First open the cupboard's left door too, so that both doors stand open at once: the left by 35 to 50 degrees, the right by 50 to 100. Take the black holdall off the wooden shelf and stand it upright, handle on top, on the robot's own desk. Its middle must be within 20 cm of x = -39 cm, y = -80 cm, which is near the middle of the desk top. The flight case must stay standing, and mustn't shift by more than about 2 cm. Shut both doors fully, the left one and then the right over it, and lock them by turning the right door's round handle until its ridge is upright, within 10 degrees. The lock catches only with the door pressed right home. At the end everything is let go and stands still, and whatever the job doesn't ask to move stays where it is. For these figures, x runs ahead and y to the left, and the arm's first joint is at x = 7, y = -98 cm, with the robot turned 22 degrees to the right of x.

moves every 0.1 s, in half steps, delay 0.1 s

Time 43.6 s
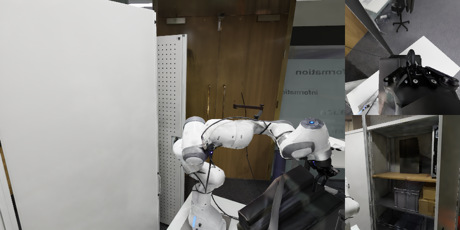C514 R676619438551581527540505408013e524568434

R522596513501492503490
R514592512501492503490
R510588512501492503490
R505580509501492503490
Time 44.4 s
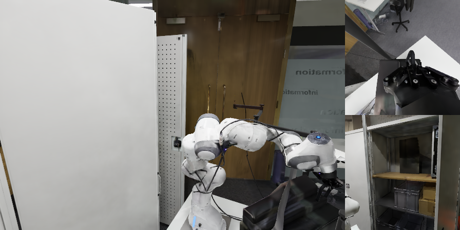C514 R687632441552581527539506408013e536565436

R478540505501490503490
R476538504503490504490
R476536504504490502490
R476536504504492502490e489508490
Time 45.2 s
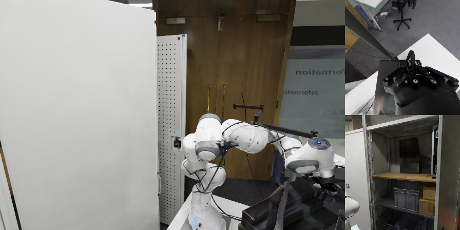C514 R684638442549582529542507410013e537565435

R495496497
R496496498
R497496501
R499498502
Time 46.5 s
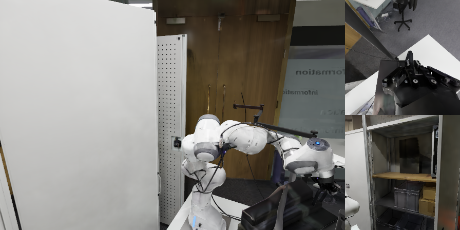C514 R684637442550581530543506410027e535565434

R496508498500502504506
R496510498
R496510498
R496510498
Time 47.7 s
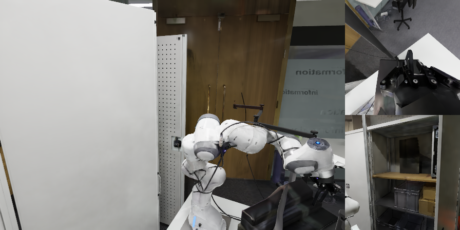C514 R683637441549582529541507409038e534565435

R446396491504490497500
R432370502504482497495
R420346527508470497491
R410334547509458495492
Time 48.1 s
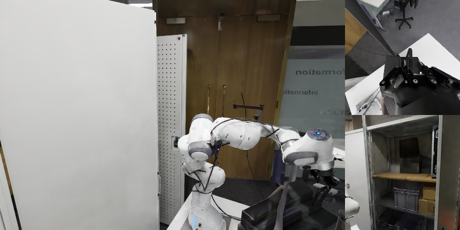C514 R676625440546583531545508411039e528566435

R405324574512444495492
R405322593514436494495
R403320610516428495492e502522470
R407322621518426495500e529512474
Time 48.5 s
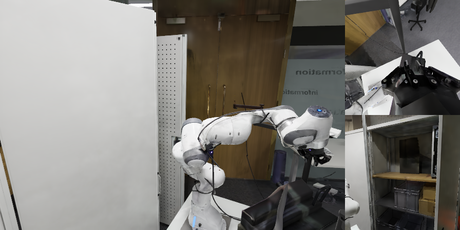C514 R662601450536582544564513425028e521570431

R402332626520424496492
R399342628521424499495
R385358633526422502491
R374370632530422503495
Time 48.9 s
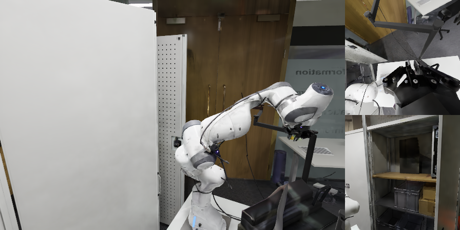C514 R646578468515578561586520453019e526571428

R362384635532422507491
R353394635536422509495
R348400637537422511491
R346404636537422511500
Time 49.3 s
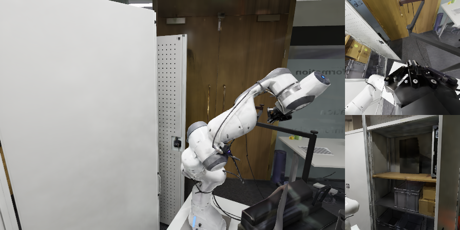C514 R623560492480566573595532497008e535572426

R344406635536424513492
R340408633536424513500
R334416623534430512500
R326424612530436511500
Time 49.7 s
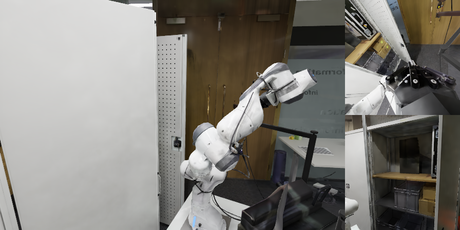C514 R603548510453553570588535533000e542572425

R312438587525444503500
R303448570521452497500
R292460546519464489500
R286468535517474484500
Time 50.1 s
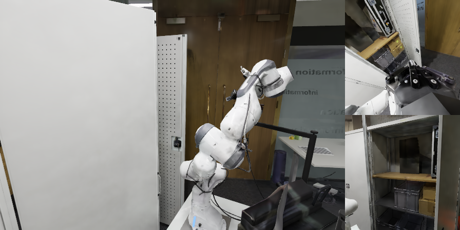C514 R576539524433547557573532560000e545572425

R287474515518478482500
R290480501518482482500
R308484474521476484500
R323484457526470484500
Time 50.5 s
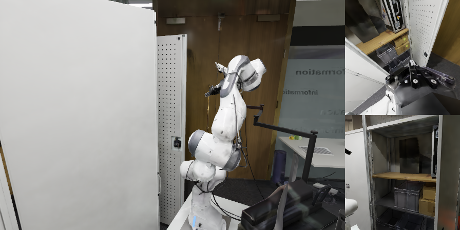C514 R540533526430553548564518574000e539576421

R345482425531460486500
R360478404538450487500
R370478380542440487500
R376478363544432488500
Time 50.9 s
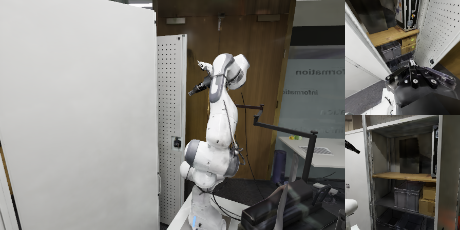C514 R520530515426553542551504586000e537582416

R380482364540434491500
R380484373536440491500
R380490391529454492500
R376492407523464494500
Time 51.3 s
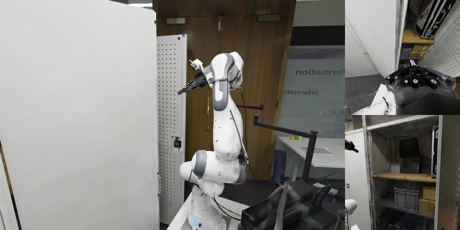C514 R500526492418552526520483597000e544589411

R378496426515476496500
R380498441512486499500
R394496457508494502500
R406494469504500504500
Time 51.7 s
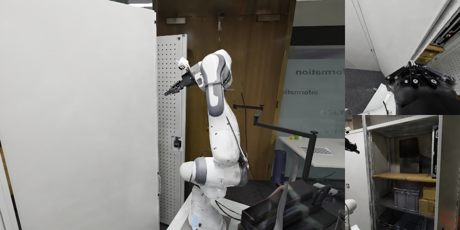C514 R485527481418554519508478597000e544592409

R429492485504502506500e483518489
R445490493503504508500e486514493
R465488503503504508500
R477488506500502509500
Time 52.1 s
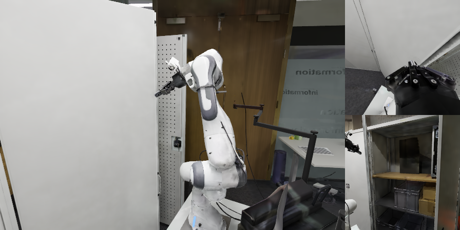C514 R475527476418554520507476597000e542594408

R485490508500502509500
R487490509500502509500
R488490510501502507500
R488490510501502507500
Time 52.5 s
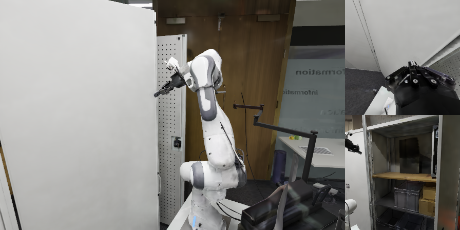C514 R475527476418554520508476597000e541594407

R488494510501502507500
R492498507
R496500504
hold
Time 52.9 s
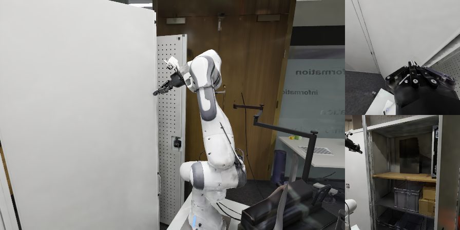C514 R473526477417551520509477597000e541595407

hold
hold
hold
hold
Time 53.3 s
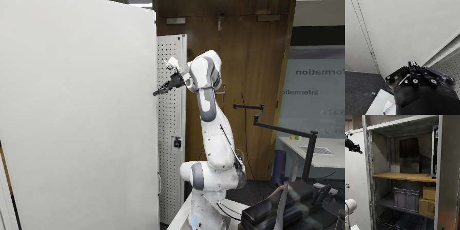C514 R473526477416551521509476597000e541595407

R498500504
R498502504
R495502506
R493502510
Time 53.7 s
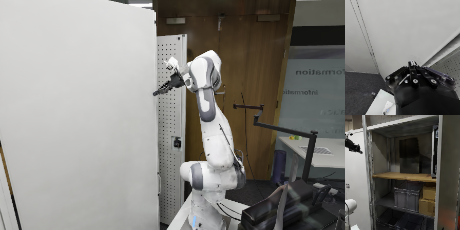C514 R473526478417551521510476597000e540595407

R489502513
R488504516
R487504518
R486504520
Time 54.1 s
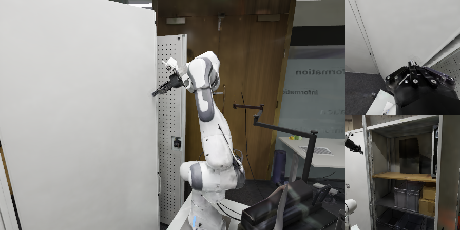C514 R472527479416551521510477597000e540595407

R487502522
R487502522503496499500
R485502526503494499500
R481502529503494499500
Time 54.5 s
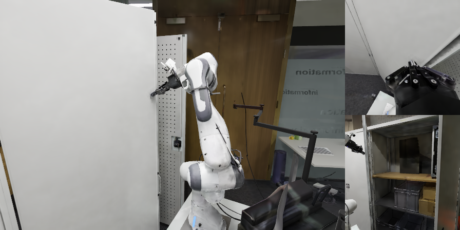C514 R469528481416550521511478597000e539595407

R475506537504492500500
R472508544505492498500
R463510553505492498500
R457512559503494499500
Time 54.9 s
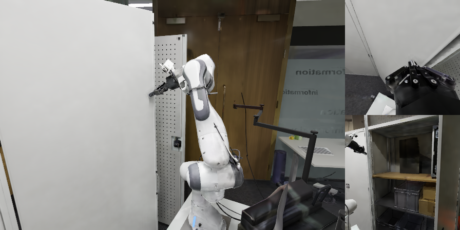C514 R467528485415549520510478597000e538594407

R448514568503494499500
R441518574504492500500
R431520580504492500500
R423522584504490500500
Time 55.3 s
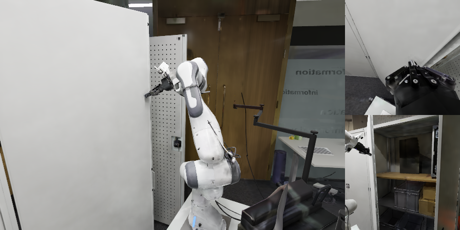C514 R459531493414548519510478597000e535592409

R412524588504490500500e483452534
R405526589504490500500e483448539
R397528587504488500500
R391528584504488502500
